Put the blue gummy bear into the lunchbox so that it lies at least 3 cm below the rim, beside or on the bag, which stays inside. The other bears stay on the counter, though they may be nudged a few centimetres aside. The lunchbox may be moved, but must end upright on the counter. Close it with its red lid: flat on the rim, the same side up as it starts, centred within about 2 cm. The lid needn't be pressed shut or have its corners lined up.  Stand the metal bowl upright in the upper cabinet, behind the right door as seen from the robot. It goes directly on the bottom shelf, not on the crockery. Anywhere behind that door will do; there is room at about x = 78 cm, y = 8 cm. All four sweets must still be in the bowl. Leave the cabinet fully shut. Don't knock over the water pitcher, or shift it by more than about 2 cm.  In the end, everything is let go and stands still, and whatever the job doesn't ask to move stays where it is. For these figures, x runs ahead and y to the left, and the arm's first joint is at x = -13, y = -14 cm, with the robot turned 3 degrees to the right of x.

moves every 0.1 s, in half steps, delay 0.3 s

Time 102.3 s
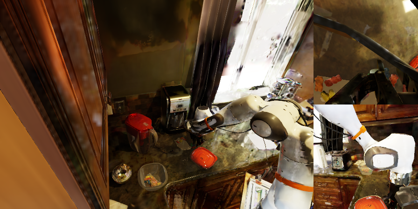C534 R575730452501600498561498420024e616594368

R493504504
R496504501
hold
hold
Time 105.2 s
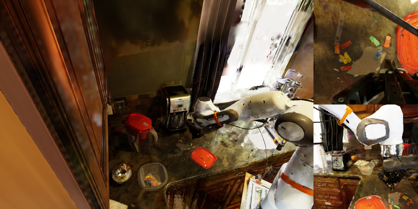C534 R562706440497600503545505411000e628586354

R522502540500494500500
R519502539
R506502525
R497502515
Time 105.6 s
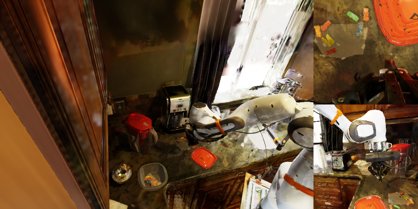C534 R558705430498600504537505407000e631585349

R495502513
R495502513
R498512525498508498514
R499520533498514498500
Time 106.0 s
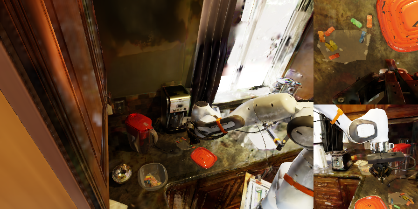C534 R559705432498600504538505407000e631585350

R504542552495530497513
R507558568495544497505
R508570580495552495512
R509576584495554495511
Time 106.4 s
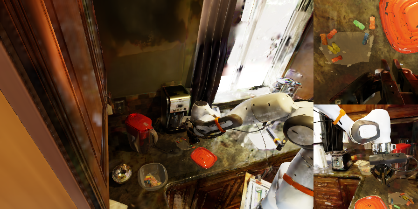C534 R559707435498600503534504406013e629586352

R503578567495544495510
R499578549497534497500
R494568528500522498500
R495558515500514498500
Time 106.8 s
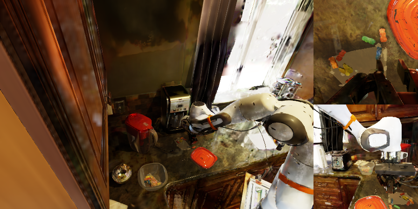C534 R562717446499600500511500401027e620590361

R495542507500510498500
R495532503500508500500
R495522503500506500500
R498522500
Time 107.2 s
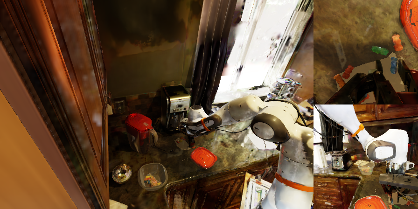C534 R562728449500600500504500400028e614594366

R500524498
R500522498
R499522496
R499522496
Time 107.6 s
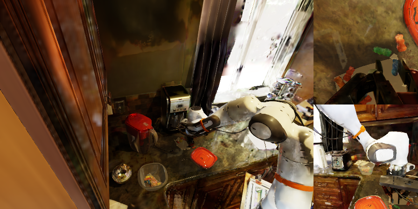C534 R561728450499600500503500400028e613595367

R499522496
R499522496
R499522496
R499522496
R499522496
R499522496
R499522496
R499522496
R499522496
R499508494
R499494494
R496492484499508496500
R492490473499510496500
R494492475499508496500
R497492476499506494500
R504490481499504494500
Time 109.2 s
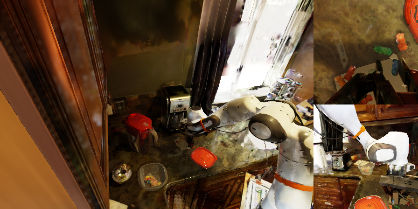C534 R560728450499600500501500400028e613595367

R509490486
R509490488
R509490488
R509490488
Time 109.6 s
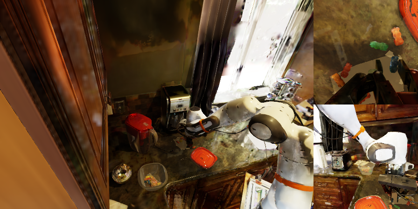C534 R559728448499600500500500400028e613595367

R506488488
R504488491
R503490493
R503494495
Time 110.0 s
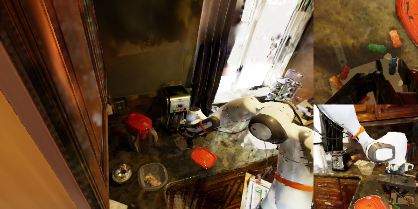C534 R560728448501600500499500400028e613595367

R502498498
hold
hold
hold
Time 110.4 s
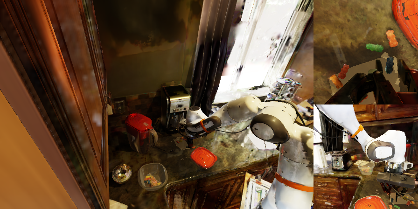C534 R560727447502600500499500400028e614594366

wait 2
R496508501500500502493
R496514501500500502493
R494520501503500503495
R491524504
R489526507503502505500
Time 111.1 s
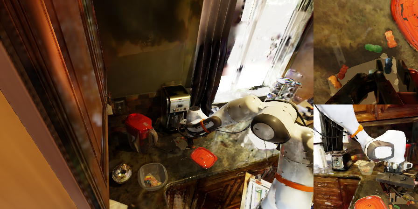C534 R560727446502600499499499400021e614594366

R490524509
R490520510
R490516510
R490512510
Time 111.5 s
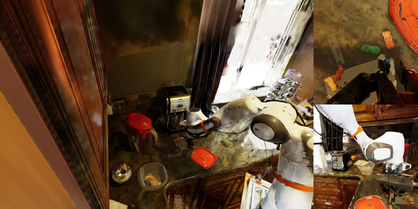C534 R560729445502600500499500400021e614594366

R490512510
R492512508
R495508507
R497504505
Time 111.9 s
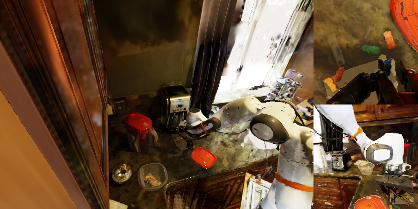C534 R559730446501600500499500400021e613595366

R497502505
R498502502
hold
hold
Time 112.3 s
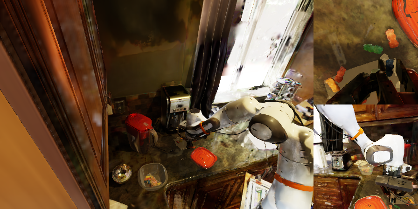C534 R559730446499600501497501400021e613595367

R497500503500498500478
R497500503500498500478
R496502501500498498481
R498502500500500498490
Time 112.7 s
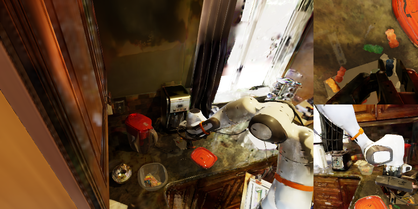C534 R559730446499600501497501400019e613595367

R502488500500500498490
R503472497500500498490
R503462497
R505452497
